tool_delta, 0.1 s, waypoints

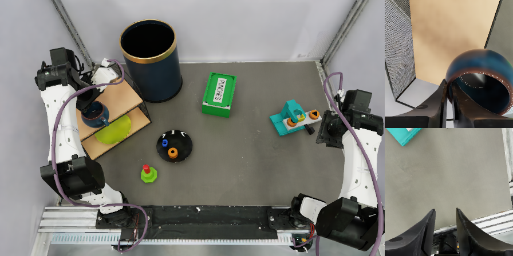R 417 778 376, 14 90 41, 94 1 -35, 30. L -371 694 481, 1 90 44, 68 31 -66, 7. Camera 965, -3 87 48, 100 3 0

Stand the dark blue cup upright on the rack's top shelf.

R500500500499500499501 L491477513505495485493
